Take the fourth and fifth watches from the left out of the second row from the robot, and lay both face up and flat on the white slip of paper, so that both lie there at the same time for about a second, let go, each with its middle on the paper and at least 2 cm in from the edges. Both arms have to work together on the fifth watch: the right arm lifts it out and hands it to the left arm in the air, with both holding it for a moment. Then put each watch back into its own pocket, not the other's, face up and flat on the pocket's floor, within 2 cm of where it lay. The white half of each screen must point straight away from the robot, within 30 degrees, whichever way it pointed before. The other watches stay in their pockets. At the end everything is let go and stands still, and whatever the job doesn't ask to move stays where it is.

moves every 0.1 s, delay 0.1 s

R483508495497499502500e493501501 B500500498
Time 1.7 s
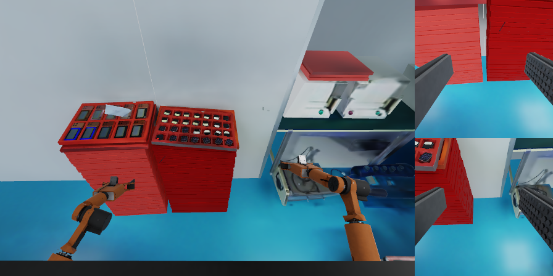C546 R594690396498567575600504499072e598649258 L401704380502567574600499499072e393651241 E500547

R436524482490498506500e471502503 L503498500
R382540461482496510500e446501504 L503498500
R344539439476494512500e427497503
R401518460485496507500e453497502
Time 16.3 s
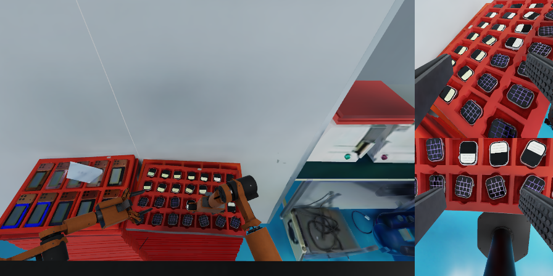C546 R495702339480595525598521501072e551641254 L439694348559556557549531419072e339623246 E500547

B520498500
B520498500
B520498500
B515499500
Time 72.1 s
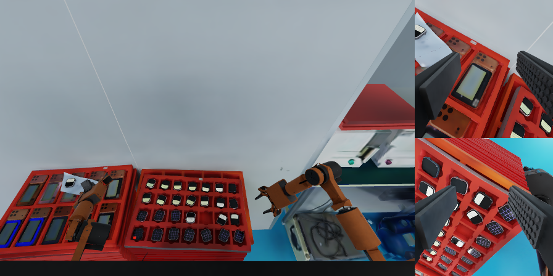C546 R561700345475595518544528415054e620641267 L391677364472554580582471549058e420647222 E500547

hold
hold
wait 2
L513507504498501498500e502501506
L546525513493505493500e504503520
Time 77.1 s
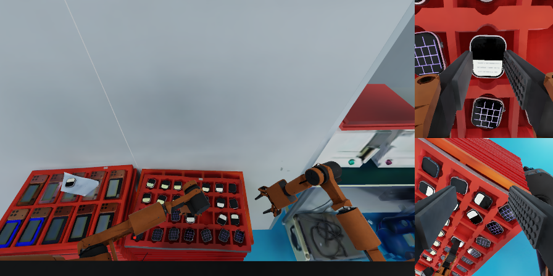C546 R561700345475595518544527415054e620641267 L484727344494599510600506499033e432634285 E500547

L499502500500500500512
L499502501500500500509
L499502501
L500502500
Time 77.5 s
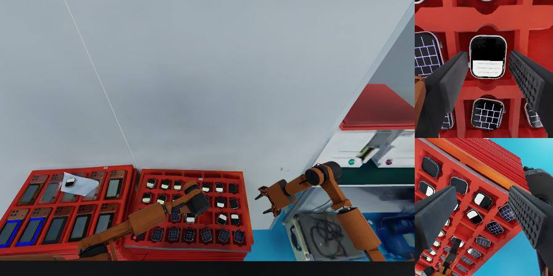C546 R561700345475595518544527415054e620641267 L484728344494599510600506499044e432634285 E500547

L500503500
hold
hold
hold
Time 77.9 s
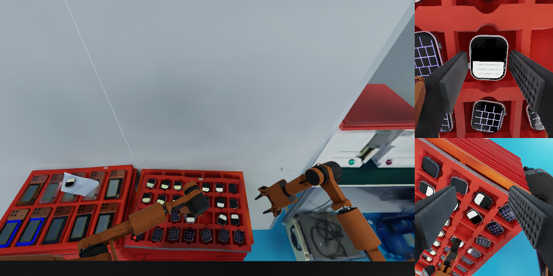C546 R561700345475595518544527415054e620641267 L484729344494599510600506499044e433634285 E500547

hold
L499501500
L498501501
L499502501
L499503501
L499503501
L499503500
hold
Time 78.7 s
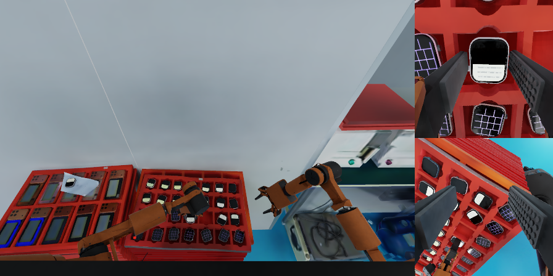C546 R561700345475595518544527415054e620641267 L484730345494599510600506499044e433634285 E500547

hold
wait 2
L500501501
L500503500
L500502500
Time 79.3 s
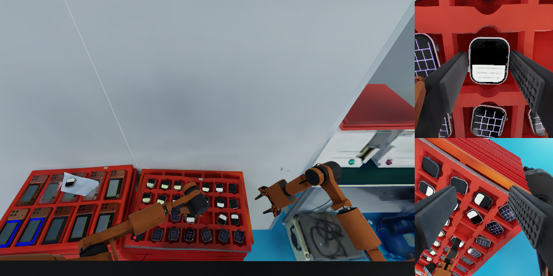C546 R561700345475595518544527415054e620641267 L484731345494599510600506499044e433634285 E500547

hold
hold
hold
L500500500500500500484
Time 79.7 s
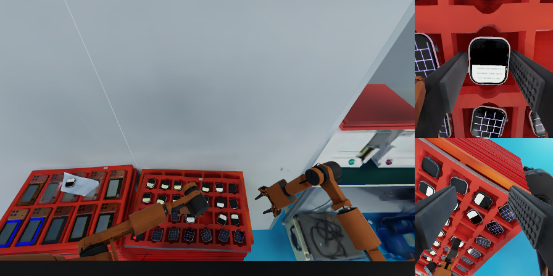C546 R561700345475595518544527415054e620641267 L484731345494599510600506499044e433634285 E500547

L500500500500500500484
L500500500500500500488
L499500500500500500489
L500500500500500500489
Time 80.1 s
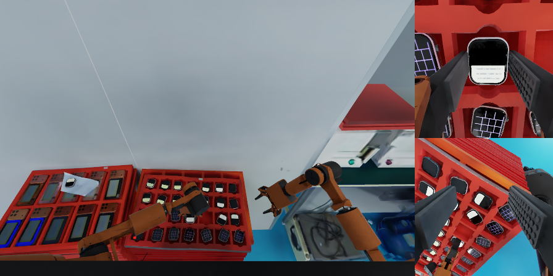C546 R561700345475595518544527415054e620641267 L484731345494599510600506499040e433634285 E500547

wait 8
L500497500
L500493500
L501491500
L501491500
L501489500
L501487500
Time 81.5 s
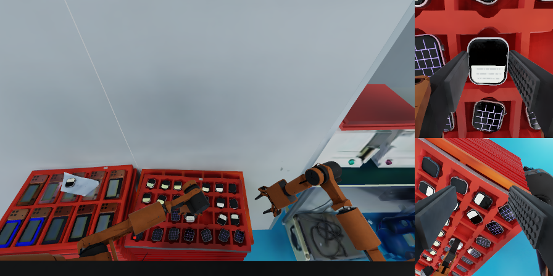C546 R561700345475595518544527415054e620641267 L484727345494599510600506499040e432634285 E500547

L501493500
hold
hold
hold
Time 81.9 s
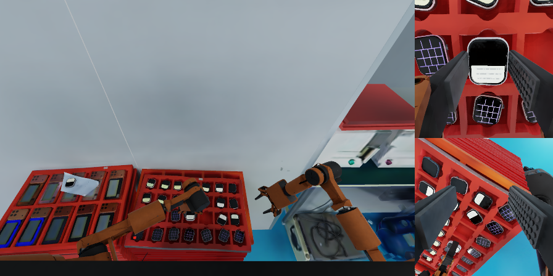C546 R561700345475595518544527415054e620641267 L484725345494599510600506499040e431634285 E500547

L499497501500500499490e495501501
L494490503498499495490e484501504
L488480505495499491490e471500509
L484468508494499488490e459498512
L483456509495500485490e452495514
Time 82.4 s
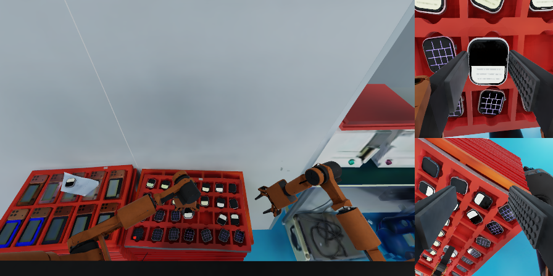C546 R561700345475595518544527415054e620641267 L481718346504600505600496500040e423634287 E500547

L482446507496503484490e447493513
L482441505498506485490e449490512
L484442501500506487490e455488510
L487453497500506490490e464490507
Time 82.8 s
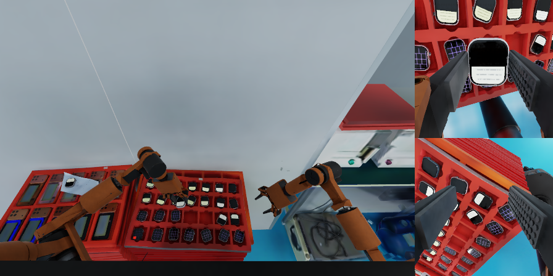C546 R561700345475595518544527415054e620641267 L475695349526596499596474495040e404631293 E500547

L492471497500505494490e479493504
L497488500e492497502
L499498500
hold
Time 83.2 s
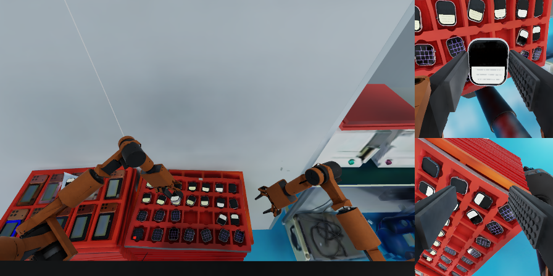C546 R561700345475595518544527415054e620641267 L472685348533594498594467490040e395628294 E500547

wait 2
L489505507501499501490e496499500
L459516525501496505490e486496501
L418529545502493510490e474490502
L379535556503490513490e462486501
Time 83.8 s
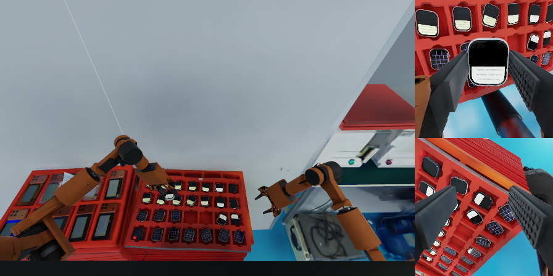C546 R561700345475595518544527415054e620641267 L465688352531595499595469491040e393627294 E500547

L350533554503488515490e456482499
L334524544502488515490e455479498
L401510521501492509490e473487499
L405505511501493508490e475487497
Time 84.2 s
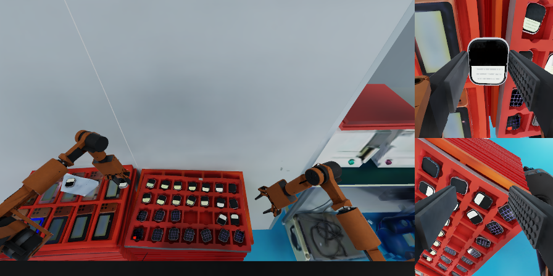C546 R560700345475595518544527415054e620641267 L401702374509599506599491506040e374619295 E500547

L378504508501493509490e470483496
L379499501500491509490e470482495
L428498497500494506490e482489497
L473498499501498502490e493496498
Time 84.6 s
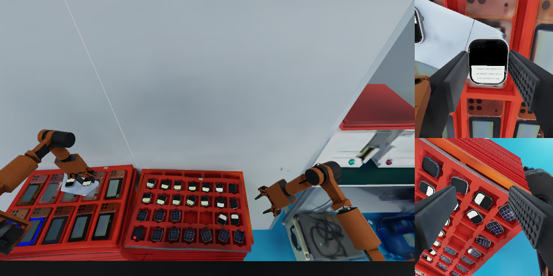C546 R560700345475595518544528415054e620641267 L361703376497600507599502515040e365614294 E500547

L495500500
hold
hold
hold
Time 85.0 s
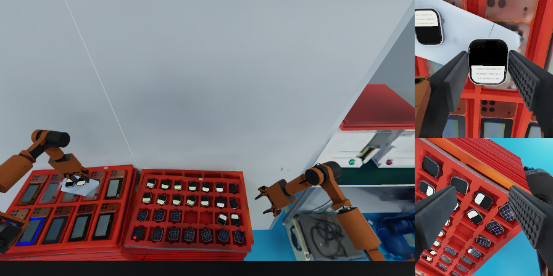C546 R560700345475595518544528415054e620641267 L355702376495600508599503517040e363613293 E500547

L501504500
L501509500
L501508500
L500508500
L500508500
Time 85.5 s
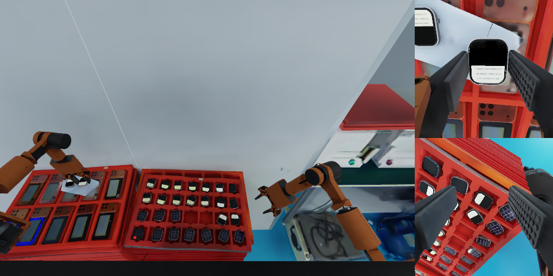C546 R560700345475595518544528415054e620641267 L355705377496600508599503517040e364613293 E500547

L500507500
L500506500
L500505500
L501505500
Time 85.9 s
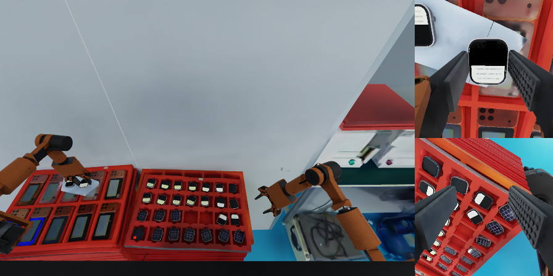C546 R560700345475595518544528415054e620641267 L355708377496600508599502517040e365614293 E500547

L500505500
L500504500
L500504500
L500504501
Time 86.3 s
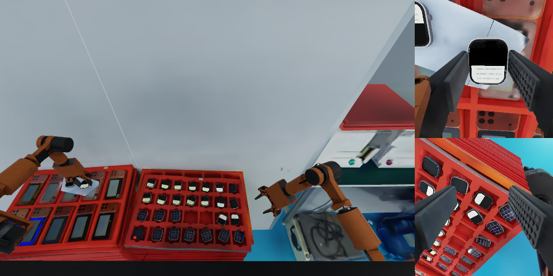C546 R560700345475595518544528415054e620641267 L355710376496600508599502517040e365614294 E500547

L500504500
L500504500
L500504500
L500504500
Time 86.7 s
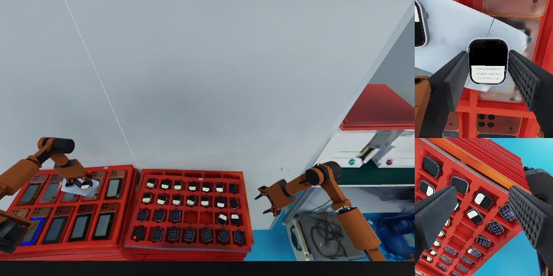C546 R560700345475595518544528415054e620641267 L355711376496600508599502517040e366614294 E500547

L500504500
L500504500
L500504500
L500502501
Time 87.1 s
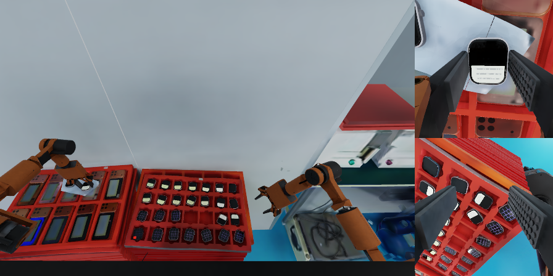C546 R560700345475595518544528415054e620641267 L355713376496600508599502517040e367614294 E500547

hold
hold
hold
L500500500500499501520
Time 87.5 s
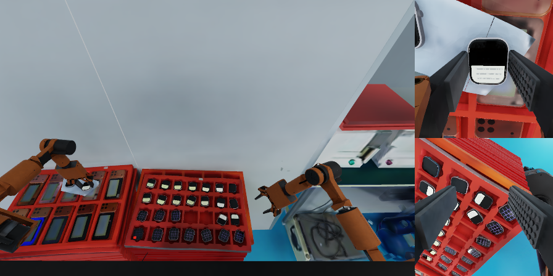C546 R560700345475595518544528415054e620641267 L356714376496600508599502517040e367614294 E500547

L500500500500499501520
L500500500500500500517
L500500500500500500505
hold
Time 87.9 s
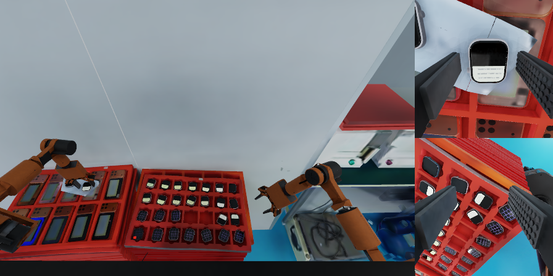C546 R560700345475595518544528415054e620641267 L355714376495600508598503517058e367614295 E500547

hold
hold
L500499499
L500498500
L500494500
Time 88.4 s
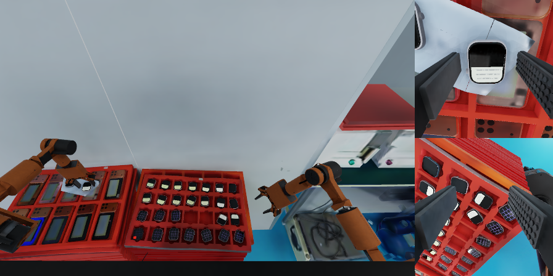C546 R560700345475595518544528415054e620641267 L356713377495600508598503517058e367614294 E500547

L500491499
L500489499
L501488499
L500488499
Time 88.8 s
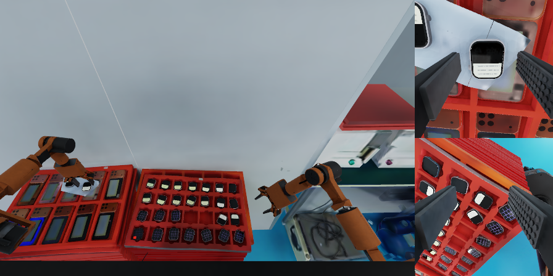C546 R560700345475595518544528415054e620641267 L356709377495600508599504517058e366614294 E500547

L500489499
L500493499
L500498499
hold
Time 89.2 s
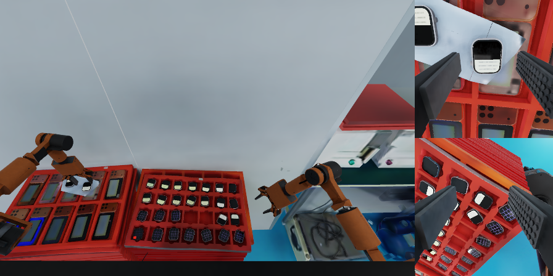C546 R560700345475595518544528415054e620641267 L356706376495600508599504517058e364614293 E500547

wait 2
L488498505504501499500e496501494
L458491516513502498500e486505480
L429482520520501500500e480507469
L434480513517499502500e483506472
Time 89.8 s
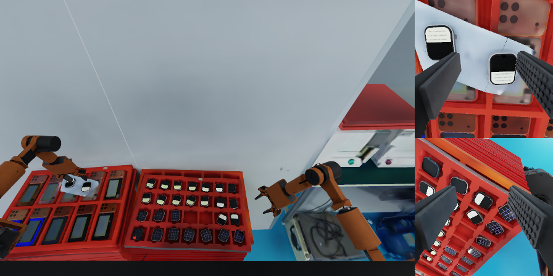C546 R560700345475595518544528415054e620641267 L344703381497598521599500515058e361615288 E500547

L469490503508499502500e492503486
L494498501
hold
hold
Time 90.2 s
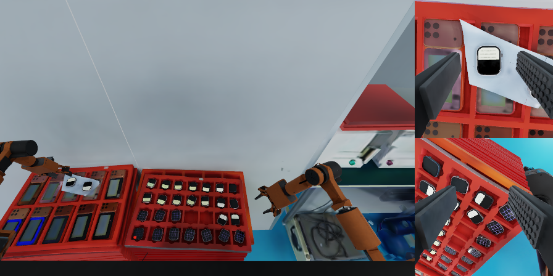C546 R560700346475595518544528415054e620641267 L331699383495595532599500516058e358616282 E500547

hold
L500510502499500499500e504499506
L501529504499501498500e511498515
L503532504e512499515
L503516502e506499508
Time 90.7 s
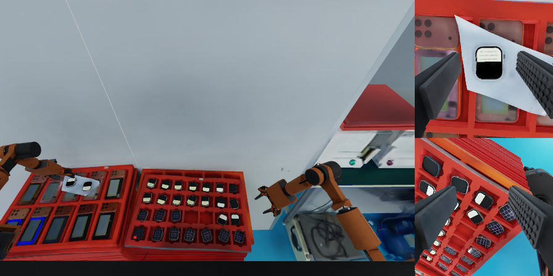C546 R560700345475595518544528415054e620641267 L332707383496595531599499515058e360616285 E500547

L501503500
hold
hold
hold
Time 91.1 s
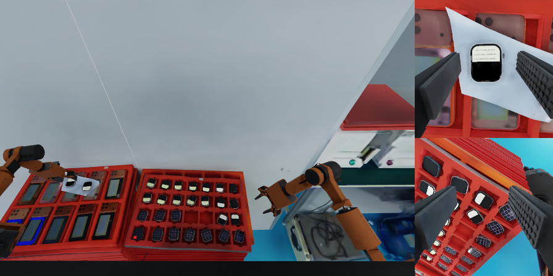C546 R560700345475595518544528415054e620641267 L332709384497595531599499515058e361616286 E500547

hold
L499502500499500500495
L498504500499500500495
L499502501
L500503500
L500504500
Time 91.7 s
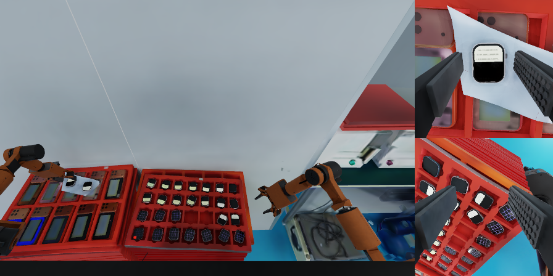C546 R560700345475595518544528415054e620641267 L332710384496595530599499515054e361616287 E500547

L500504500
L500503500
L500503500
L500504500
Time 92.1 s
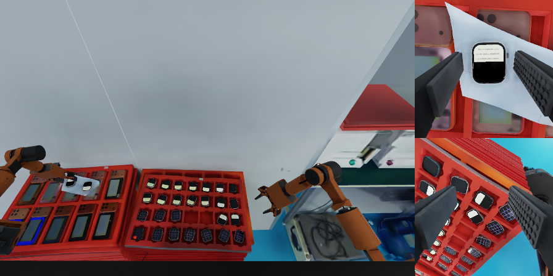C546 R560700345475595518544528415054e620641267 L332712383496595530599499515054e362616288 E500547

L500504500
L500503501
L501503501
L501503500
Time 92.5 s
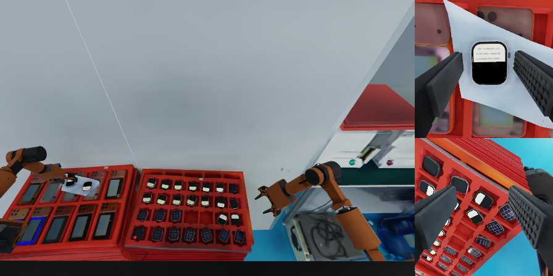C546 R560700345475595518544528415054e620641267 L332713384496595530599499515054e362616288 E500547

L500503500
hold
hold
hold
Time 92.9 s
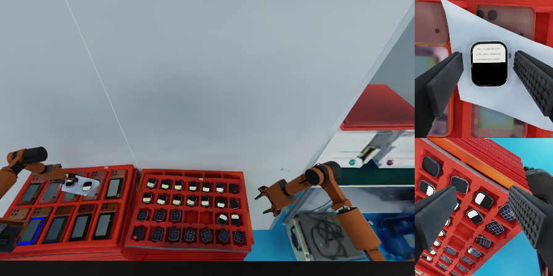C546 R560700345475595518544528415054e620641267 L332714384496595530599499515054e362615289 E500547

hold
L500501500500500500475
L500500500500500500475
L500500500500500500483
